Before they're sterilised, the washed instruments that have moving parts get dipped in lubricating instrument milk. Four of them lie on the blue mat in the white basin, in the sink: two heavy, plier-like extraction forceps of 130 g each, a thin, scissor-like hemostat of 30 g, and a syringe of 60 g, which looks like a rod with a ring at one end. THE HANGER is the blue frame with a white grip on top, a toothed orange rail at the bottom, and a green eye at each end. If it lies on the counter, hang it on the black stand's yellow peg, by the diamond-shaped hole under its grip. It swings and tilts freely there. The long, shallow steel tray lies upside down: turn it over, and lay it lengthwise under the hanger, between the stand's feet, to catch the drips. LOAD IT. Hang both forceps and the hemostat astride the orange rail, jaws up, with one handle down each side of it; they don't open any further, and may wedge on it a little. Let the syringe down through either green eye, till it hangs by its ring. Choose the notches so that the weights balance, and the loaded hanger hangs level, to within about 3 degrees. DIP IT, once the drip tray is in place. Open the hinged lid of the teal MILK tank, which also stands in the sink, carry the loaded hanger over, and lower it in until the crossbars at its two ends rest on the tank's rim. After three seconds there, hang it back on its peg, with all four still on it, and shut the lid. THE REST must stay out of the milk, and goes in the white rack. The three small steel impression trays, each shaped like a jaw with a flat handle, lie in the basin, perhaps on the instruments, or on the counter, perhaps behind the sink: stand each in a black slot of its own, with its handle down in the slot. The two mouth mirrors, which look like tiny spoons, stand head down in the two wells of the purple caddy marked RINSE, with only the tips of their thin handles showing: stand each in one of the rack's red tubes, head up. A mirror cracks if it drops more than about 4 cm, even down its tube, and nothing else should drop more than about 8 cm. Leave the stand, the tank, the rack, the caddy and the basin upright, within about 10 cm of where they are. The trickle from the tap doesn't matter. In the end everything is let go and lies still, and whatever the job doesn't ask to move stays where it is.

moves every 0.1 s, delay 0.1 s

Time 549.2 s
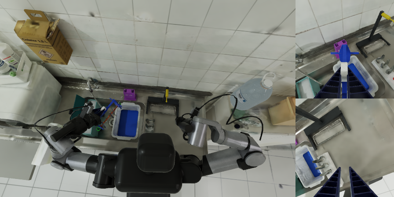C569 R551729297500593536582521447018e613675256 L437709317552552568579500439012e380726252

L533493502500515498490e504495519
L537492501500516498490e505493522
L540491499500517498490e506492523
L542490498500519498490e507490525
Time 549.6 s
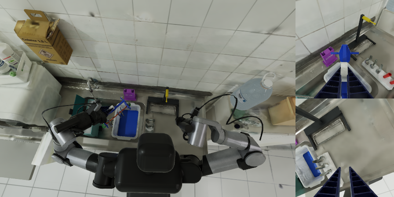C569 R551729297500593536582521447018e613675256 L452706317567550554563498423012e382723260

L543490496500519498490e508488525
L544489495500519498490e509486525
L544490493500519499490e510483525
L542490492500518499490e511481523
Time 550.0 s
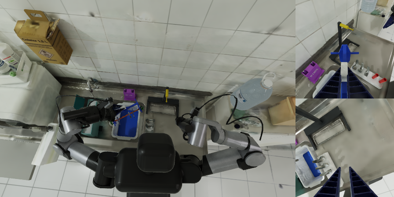C569 R551729297500593536582521447018e613675256 L470702315581549533539498408012e385717271

L540491492500517500490e511479522
L538492493499515500490e512477520
L536493494499513500490e512476518
L533493495500511501490e512476515
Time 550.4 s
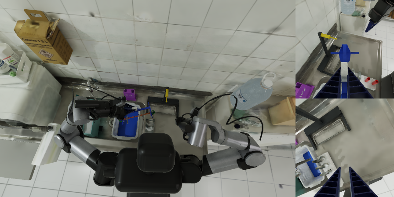C569 R551729297500593536582521447018e613675256 L486699312586549514518498402012e390709279

L529494497500510501490e512475513
L526495499500508501490e511476510
L523496502500506501490e510477508
L521496503500505501490e510478506
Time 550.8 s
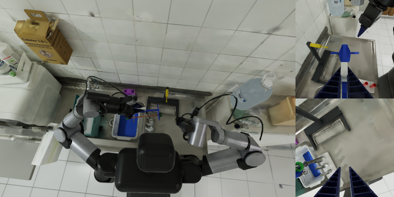C569 R551729297500593536582521447018e613675256 L498697311586551504506499400012e394699283

L517497505e509480504
L514497506500501501490e507482502
L511497506501501501490e507484502
L509497507e505487501
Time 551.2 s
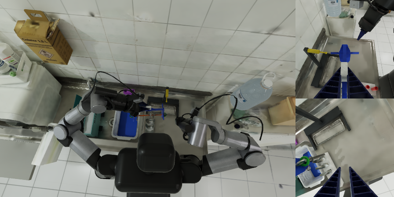C569 R551729297500593536582521447018e613675256 L504697313585552502503499400012e397692285

L507498506e504489500
L504498505501500500490e503492500
L502497503e502495500
L501497501e501498500
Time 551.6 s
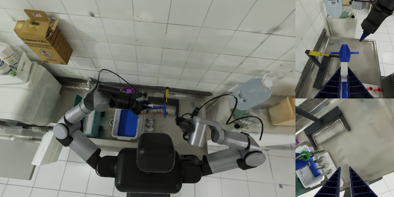C569 R551729297500593536582521447018e613675256 L506696315585553503503501400012e398689285

L501498500
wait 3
L503502503e503503504
L512510511500502500490e511510514
L524522519500505500490e522519525
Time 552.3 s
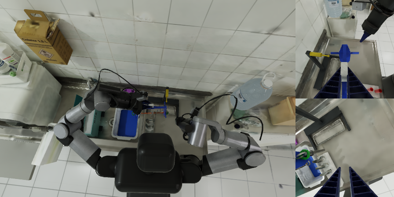C569 R551729297500593536582521447018e613675256 L508698317585553502502501400012e402691288

L533534523500506500490e531528531
L539543523499506500490e537535531
L542546518498506500490e540537527
L540545512498505500490e538535520
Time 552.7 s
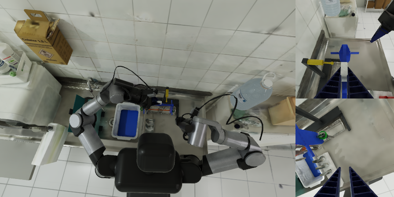C569 R551729297500593536582521447018e613675256 L521711325585553495494502400012e413701298

L533539506498504500490e531530513
L521525502499503500490e520519507
L508510501e508507502
L501502501
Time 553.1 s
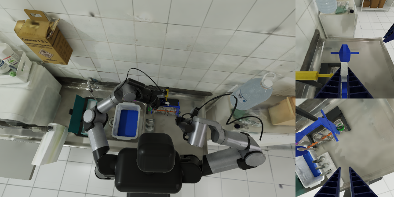C569 R551729297500593536582521447018e613675256 L533724328585552490488500401012e424711303

hold
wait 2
L500500500
L500500501
L500500502
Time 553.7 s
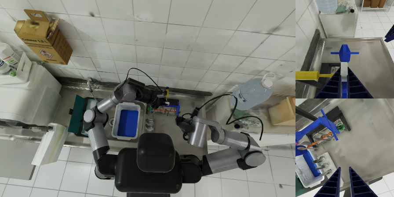C569 R551729297500593536582521447018e613675256 L533725329585553490488500401012e424711303

L500500503
L501500503
L501500502
L501500502
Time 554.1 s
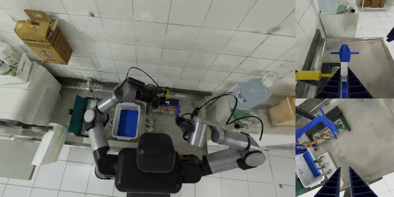C569 R551729297500593536582521447018e613675256 L533725330585552490488500401012e425711304

L500500502
L500500502
L501500502
L501500503
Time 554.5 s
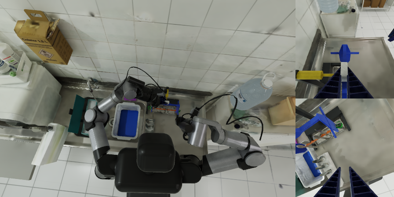C569 R551729297500593536582521447018e613675256 L533725331585553490489500401012e426711304

L501500502
L500500502
L501500502
L501499503
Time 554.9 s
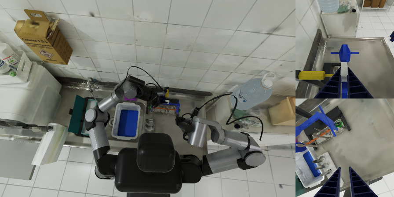C569 R551729297500593536582521447018e613675256 L533725332585553490488500401012e427711304

L501499503
L500500503
hold
L501500501
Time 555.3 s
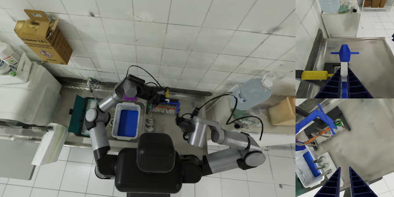C569 R551729297500593536582521447018e613675256 L533725334585553490489500401012e427711304

L501499502
L501499503
L500500503
L501500502
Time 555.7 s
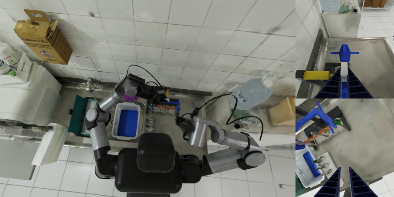C569 R551729297500593536582521447018e613675256 L534725335585553490488500401012e428711305

L501500502
L501499502
L500499502
L500500502
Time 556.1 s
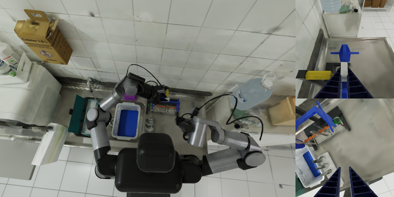C569 R551729297500593536582521447018e613675256 L534725336585553490489500401012e429710305

L501500502
L501499502
L501499502
L500500502
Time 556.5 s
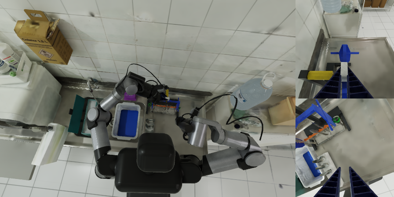C569 R551729297500593536582521447018e613675256 L534725337585553490489500401012e430710305

L500500502
L501500502
L501499502
L501500502
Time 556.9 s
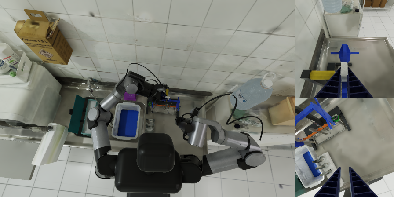C569 R551729297500593536582521447018e613675256 L534725338585553490488500401012e431710305

L500500502
L500501501
L501502500
L501503500
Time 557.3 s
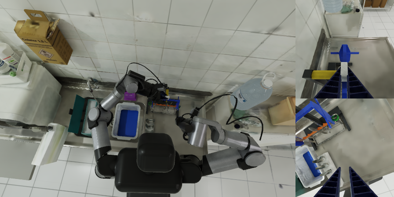C569 R551729297500593536582521447018e613675256 L534725339584553490488500401012e431710305

L500503501
L500503501
L500502500
L501502500
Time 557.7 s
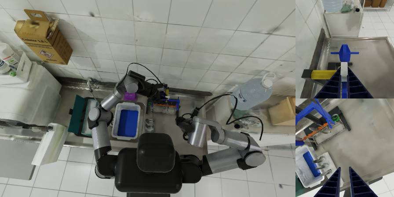C569 R551729297500593536582521447018e613675256 L534726339585552490488500401012e431711305

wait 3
L500500500500500500519
L500500500500500500519
L499501500499500501515
L499502500
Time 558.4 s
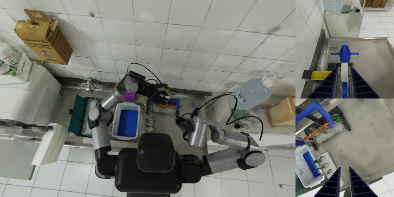C569 R551729297500593536582521447018e613675256 L534726339585552490488500401029e432711305

hold
hold
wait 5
L493498502e495501499
L475495507501497500500e482501496
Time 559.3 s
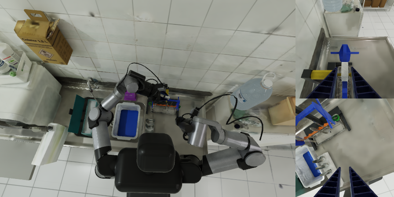C569 R551729297500593536582521447018e613675256 L534726339584553489488499401029e429710304

L450490515503493501500e465501491
L427489517505490504500e452499484
L410488514507488507500e444496476
L398489508508487511500e440493468
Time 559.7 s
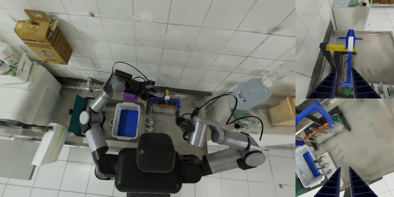C569 R551729297500593536582521447018e613675256 L505722345581558504501504400029e413709298

L394490500509485514500e442488460
L396491492510484518500e447484455
L403493484510485521500e456480453
L415492480509486522500e466478455
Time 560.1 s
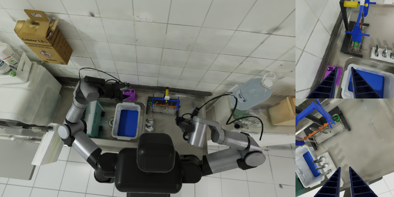C569 R551729297500593536582521447018e613675256 L462718343561574528520520404029e393703282

L430493479507487520500e476478460
L449493482505491516500e484482469
L470496488503495511500e492488482
L489499495501498505500e498495493
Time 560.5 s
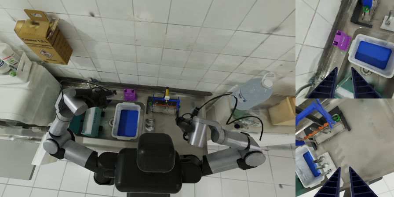C569 R551729297500593536582521447018e613675256 L440716335538583541527532409029e384697269

L498500499
hold
hold
hold
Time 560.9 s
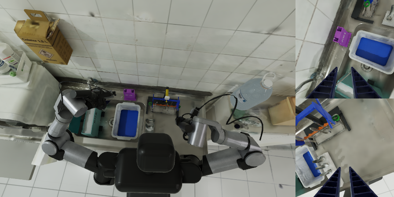C569 R551729297500593536582521447018e613675256 L440716335537583541527532409029e384696267

L491502505499495499500e499501498
L468508514495483496500e496504494
L437518523490468492500e494507489
L408531522485456490500e492508485
L387542510482448491500e491508483
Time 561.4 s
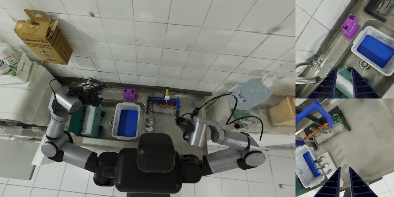C569 R551729297500593536582521447018e613675256 L416723343527586543565517426029e382698264

L376548492482444493500e492507481
L378548473482445495500e493505481
L393543459484451497500e494502484
L418532457487461499500e496501487
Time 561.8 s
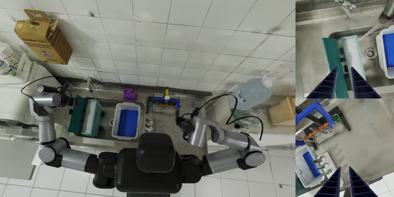C569 R551729297500593536582521447018e613675256 L367742334503595532600499492029e379700258

L450519469492476500500e498499492
L481507487497490500500e499499497
L496501497
hold
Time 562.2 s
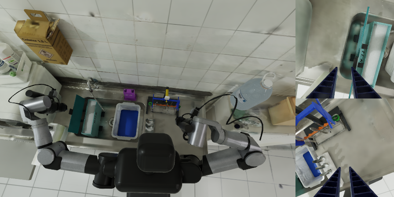C569 R551729297500593536582521447018e613675256 L355747326498597526599499513029e378700255

hold
hold
L499503500500501500484
L499507500500501500484
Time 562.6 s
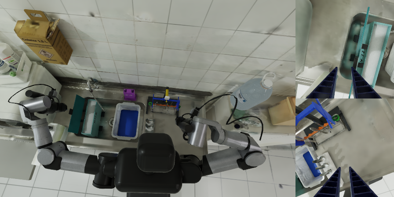C569 R551729297500593536582521447018e613675256 L355747326498597525599499513023e378700254

L500512500500500500477
L501514501500500500485e499495492
L500514501e499493492
L502512497
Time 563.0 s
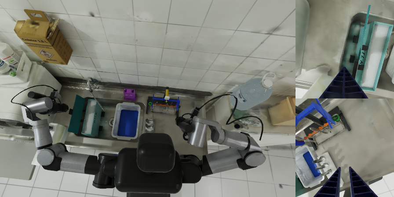C569 R551729297500593536582521447018e613675256 L355752326498597526599499513000e378701253

L510511498
L512509500
L508506500
L510501500e500494494
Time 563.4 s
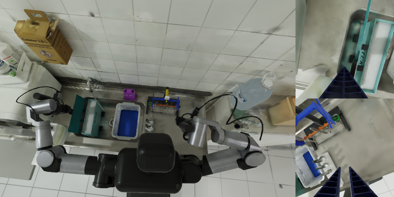C569 R551729297500593536582521447018e613675256 L358755326497597526599499513000e377701251

L513499500e500492494
L515497499
L516497499
L514497499
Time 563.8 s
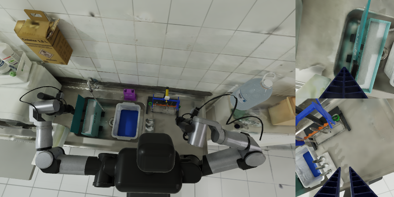C569 R551729297500593536582521447018e613675256 L363754325497597526599499514000e377700249

L514498499
L515499499
L516500499e500495495
L515500499e500493495
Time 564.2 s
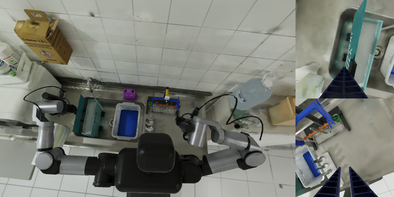C569 R551729297500593536582521447018e613675256 L369754325498597526599499514000e377700248

L514500499
L515501499
L516502500
L515504499
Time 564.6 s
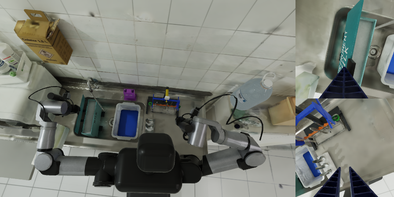C569 R551729297500593536582521447018e613675256 L375754325497597525599499513000e377699247

L515504499
L514504499
L513504500
L513506500e500495498
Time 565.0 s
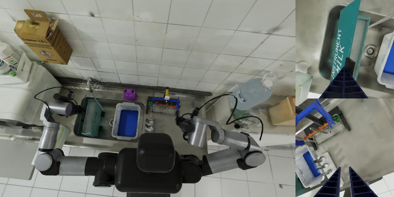C569 R551729297500593536582521447018e613675256 L380755325497597526599499513000e377699247

L514508499e500495498
L514507498
L513506499
L512508500
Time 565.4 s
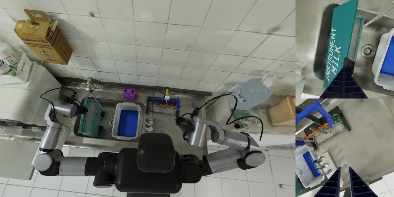C569 R551729297500593536582521447018e613675256 L385758324498597526599499513000e377698246

L512510499
L511511499
L511511499
L510510499
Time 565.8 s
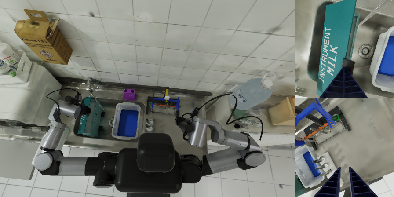C569 R551729297500593536582521447018e613675256 L390762324498597526599499513000e377698247

L509511499
L508511499
L507511499
L506510499
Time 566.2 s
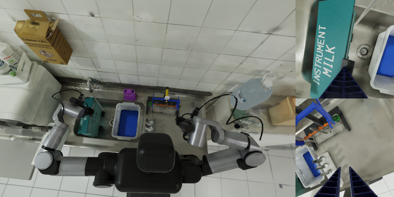C569 R551729297500593536582521447018e613675256 L393766324498597526599499513000e377698247

L506509499
L506508499
L504506499
L503506499
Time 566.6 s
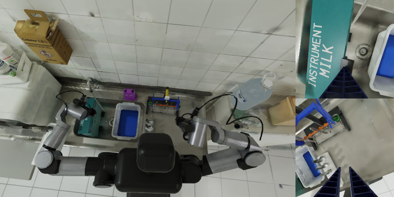C569 R551729297500593536582521447018e613675256 L395769324498597526599499513000e377697247

L503506500
L503506500
L502505500
L502505500
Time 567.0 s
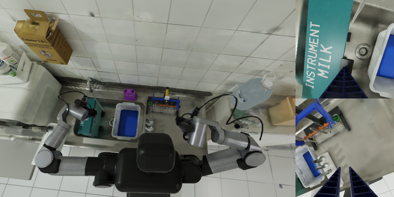C569 R551729297500593536582521447018e613675256 L396771324498597525599499513000e377697248

L502505500
L502504500
L502504500
L501503500
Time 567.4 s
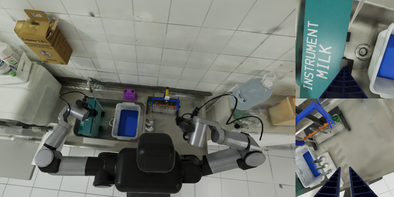C569 R551729297500593536582521447018e613675256 L396773324498597525599499513000e377697248

L501503500
L502503500
L502503500
L501503500
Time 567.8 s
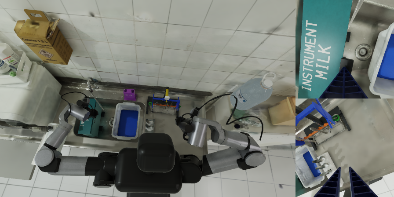C569 R551729297500593536582521447018e613675256 L397774324498597525599499513000e378696248

L501503500
L502504500
L502504500
L501503499
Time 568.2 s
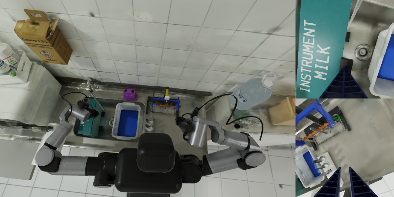C569 R551729297500593536582521447018e613675256 L397776324498597525599499513000e378696248

L501502500
hold
hold
hold
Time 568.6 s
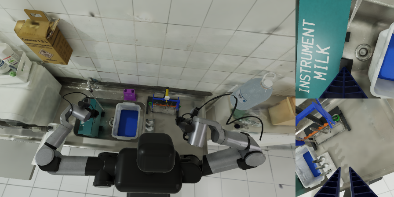C569 R551729297500593536582521447018e613675256 L397776324497597526599499513000e378696249

hold
L501502500
L501503500
L500503499
L500503499
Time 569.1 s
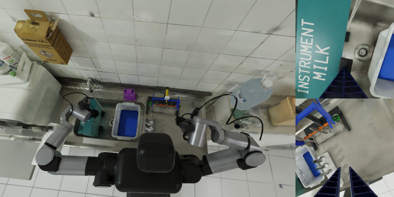C569 R551729297500593536582521447018e613675256 L397777324498597526599499513000e378696249

L500504500
L500504500
L500503500
L500503500
